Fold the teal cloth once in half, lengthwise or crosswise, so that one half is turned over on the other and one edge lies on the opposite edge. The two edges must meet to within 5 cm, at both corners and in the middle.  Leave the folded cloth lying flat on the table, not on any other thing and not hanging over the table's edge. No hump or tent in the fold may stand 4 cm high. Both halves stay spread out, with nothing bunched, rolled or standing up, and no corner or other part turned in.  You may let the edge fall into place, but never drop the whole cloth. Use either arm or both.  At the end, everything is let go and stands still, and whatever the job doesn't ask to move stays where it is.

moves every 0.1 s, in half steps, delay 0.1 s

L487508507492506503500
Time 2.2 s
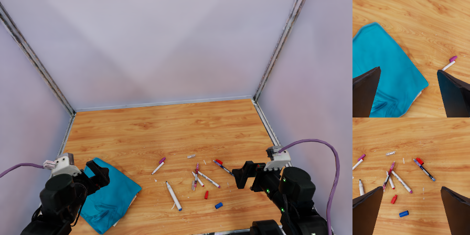C550 R557657321475542587596522517087 L423655315483537592592472528087

L475514511485510504500
L455528521473520509494
L453530527464534512495
L456526533464546512488
L460522536466552512492
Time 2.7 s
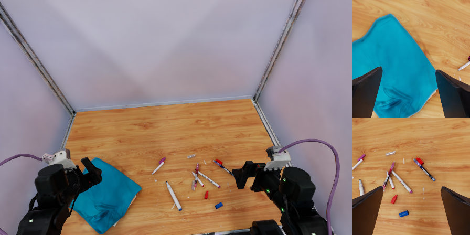C550 R557657321475542587596522517087 L413663317482553583592480533081

L464524534468556512484
L462528534468554514490
L458526533470554515483
L454530533468550514490
L450536528466548514484
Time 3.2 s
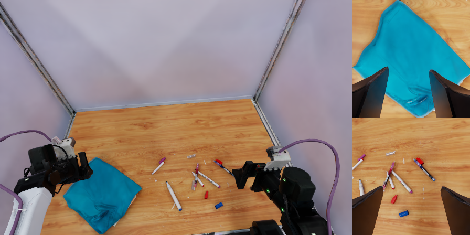C550 R557657321475542587596522517087 L402673324497575567598491515059

L451540525466546514490
L453544521464546514486
L454546519464544514493
L454546517462542516492
L454546511462538518500
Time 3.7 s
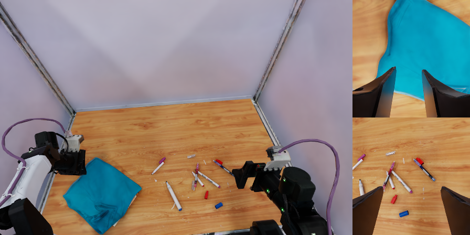C550 R557657321475542587596522517087 L393685331506589545600497492039

L466526502470530515500
L472522499472528513500
L478516497475526511500
L479518504475526511500
L488514501479520508500
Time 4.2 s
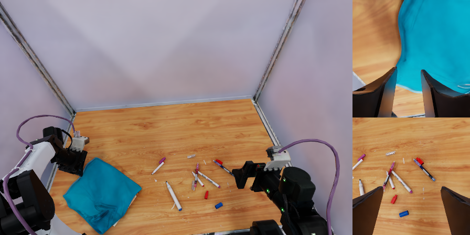C550 R557657321475542587596522517087 L386694333506596527597501477037

L494510497479520508500
L496504498481518506500
L496504502483518506500
L496506502483516506500
L498502498487514505500
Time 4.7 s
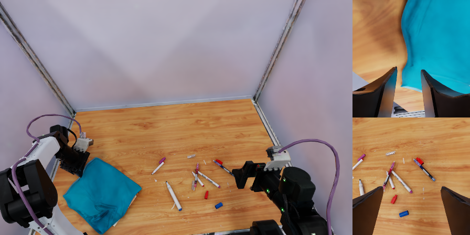C550 R557657321475542587596522517087 L384698334504599516595501469037

L498500498485514504500
L500500498485514504500
L500502500485514504500
L502500498488512503500
L504494496492508501500
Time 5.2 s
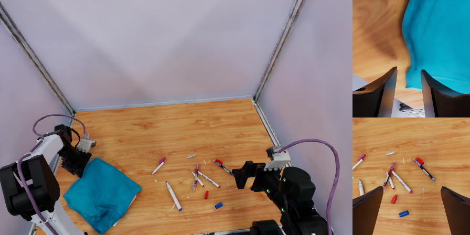C550 R557657321475542587596522517087 L383701334502600510593501464037

L504488498494506501500
L504486498496506500500
L504486500496506500500
L504486498496506500500
L504490498
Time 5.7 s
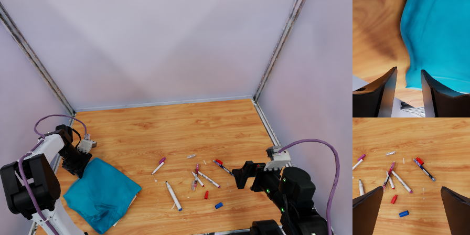C550 R557657321475542587596522517087 L383701334502600508593501463037

L504494496
L504498496
hold
hold
hold
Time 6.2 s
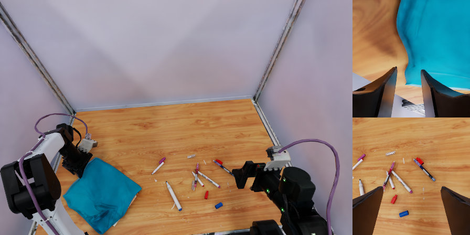C550 R557657321475542587596522517087 L384700334503600506592500461037

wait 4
L500512502
L498520502
L498526502
L498528500
L498530498
L501532494
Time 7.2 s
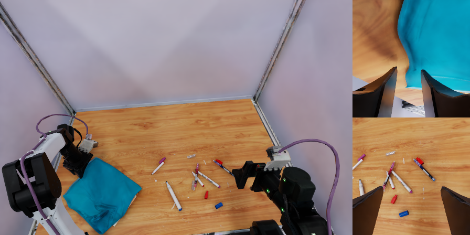C550 R557657321475542587596522517087 L384702335503600506592500461037

L501534492
L501530492
L501524494500498500464
L501522494500498500464
L498522496502498500477
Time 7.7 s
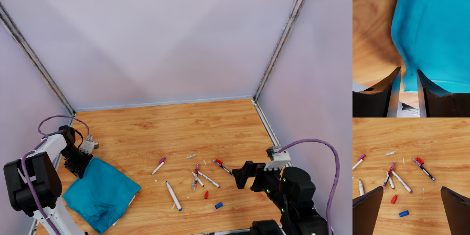C550 R557657321475542587596522517087 L384704335502600506592500460016

L501520492500498498492
L503518492500498498492
L503518492500498498492
L503516494
L503516494
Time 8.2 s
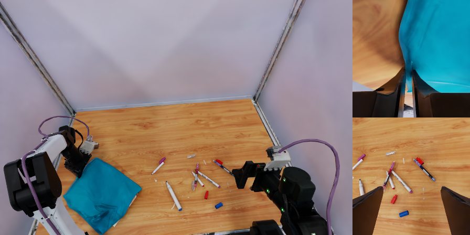C550 R557657321475542587596522517087 L383704335502600506592501460009

L503516492
L503516492
L503516492
L503516494
L503516492
L503516494
L503516492
L503516492
L503516494
L503516494
L503516494
L503484492
L505452491
L514414487
L520378484500500498492
L537346474504502502492
L555330464507504507492
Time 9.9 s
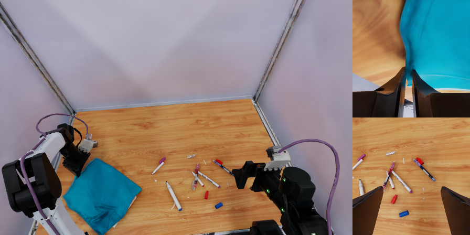C550 R557657321475542587596522517087 L384698334502600505592500460009

L548366465505504507492
L558380454505504513492
L565390445506502519492
L574402436507502523492
L579412429509504523492
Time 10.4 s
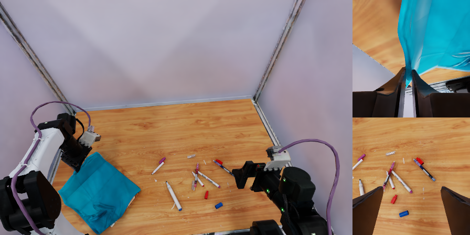C550 R557657321475542587596522517087 L396677330497599511589508454009

L569430425509500523492
L539456440504496519492
L539472442504494521492
L543480441505496525492
L558482432509498529492
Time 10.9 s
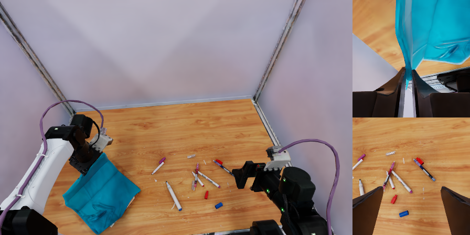C550 R557657321475542587596522517087 L410668322488598518584520450009

L544478447509498523492
L536486452514494522492
L536498452516494522492
L547512445517498526492
L537504460518498522492
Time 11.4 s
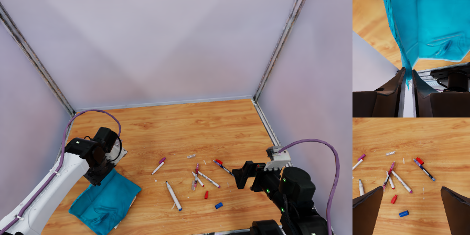C550 R557657321475542587596522517087 L423669312477595522577531444009

L530510469522496521492
L527520473524494519492
L538532466526498521492
L531522475522498517492
L524528485523494513492
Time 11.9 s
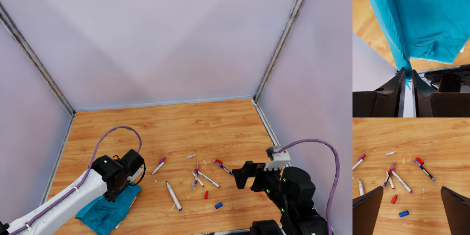C550 R557657321475542587596522517087 L434676303469590529568543440009

L521540490525492513492
L526558485522496515492
L521544488519498512492
L516542498519496508492
L511536505522494505492
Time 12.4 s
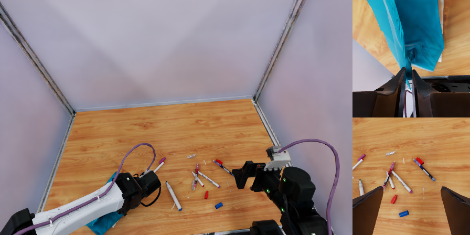C550 R557657321475542587596522517087 L440687298464586535563551441009

L512540503519496506492
L512538501515498506492
L507522507516498504492
L503516510516498502492
L501512512514498502492
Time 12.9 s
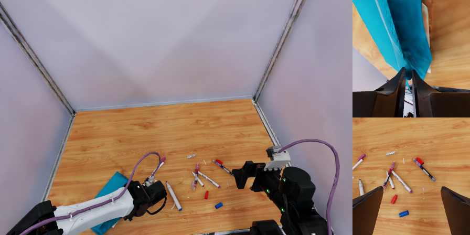C550 R557657321475542587596522517087 L443695296462584538562554443009

L499512510512498503492
L497512510512498503492
L497510510512498503492
L497510508512500503492
L497508510511500505492
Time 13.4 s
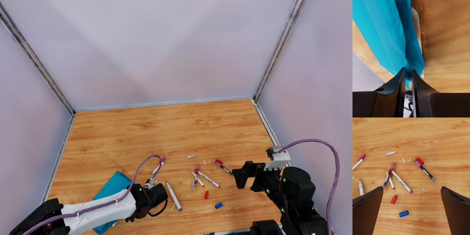C550 R557657321475542587596522517087 L444699296463584539562554444009

L495504509509500505492
L495498509509498505492
L495494509510498503492
L495492509510498503492
L495492509510498503492
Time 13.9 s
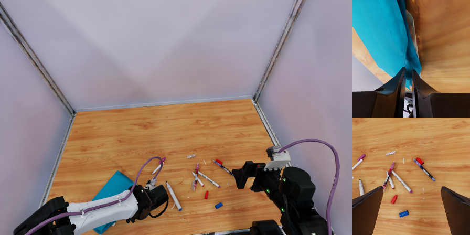C550 R557657321475542587596522517087 L444701296462583540562555444009

L495492509510498503492
L495492507508498503492
L495492505506500503492
L496494504
L496496502
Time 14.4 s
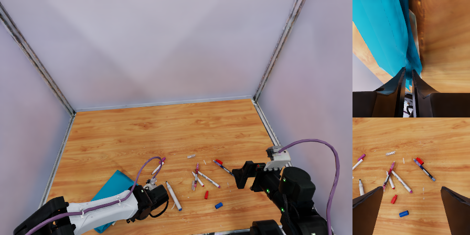C550 R557657321475542587596522517087 L444700297461582542562557446009

L496496500
hold
hold
hold
L500498498500500500522
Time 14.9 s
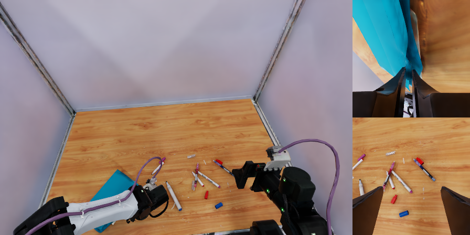C550 R557657321475542587596522517087 L444700297461581543561558447009

L502498496500500500522
L509480495499502492526
L517460492500502480508
L520424498500504466531
L524400505499506454527
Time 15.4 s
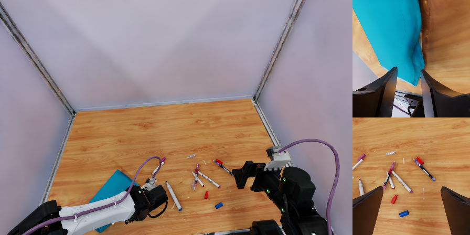C550 R557657321475542587596522517087 L444697297464581546563557448039

L522384519496508445540
L517378528493510443524
L513392526490514450519
L516406520489518456505
L523428511488520462500
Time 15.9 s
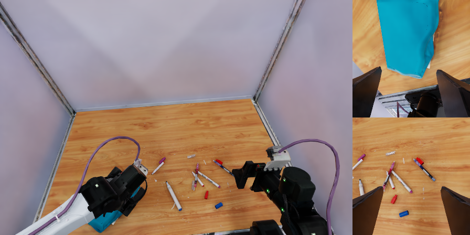C550 R557657321475542587596522517087 L443672302493585552579536451087

L525442507490520467500
L526462503491518475500
L528478503494516481500
L526488503496512485500
L524490505497510488500
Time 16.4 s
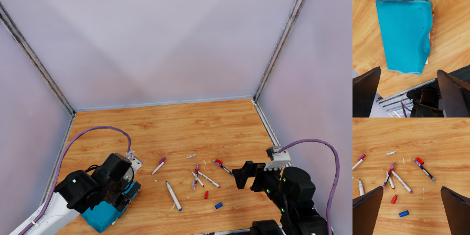C550 R557657321475542587596522517087 L443666303503587549580527446087

L523488507497508488500
L523488507497506488500
L519488508499504490500
L515494508499502492500
L509500505
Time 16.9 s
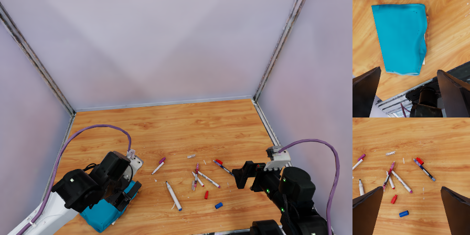C550 R557657321475542587596522517087 L445664303508587548579523444087

L505502505
L504500504
L502498504
L502496504
L502498504
L502498504
L502498504
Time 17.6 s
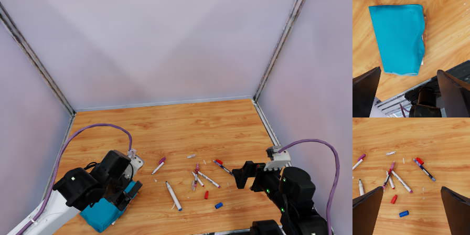C550 R557657321475542587596522517087 L446664303509588546579522443087

hold
hold
hold
hold
hold
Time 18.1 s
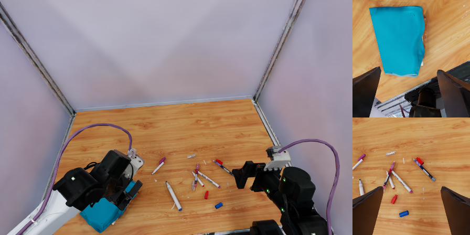C550 R557657321475542587596522517087 L446664303510588547579522443087

hold
hold
hold
hold
hold
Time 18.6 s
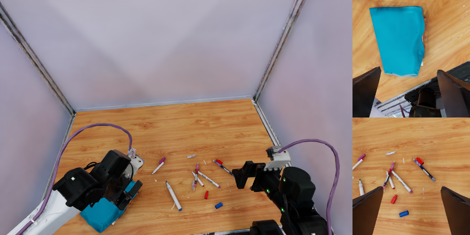C550 R557657321475542587596522517087 L446664303510588547579522443087

hold
hold
hold
hold
hold
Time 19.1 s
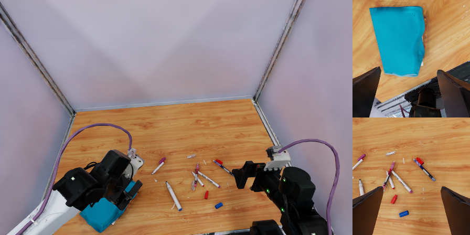C550 R557657321475542587596522517087 L446664303510588547579522443087

done
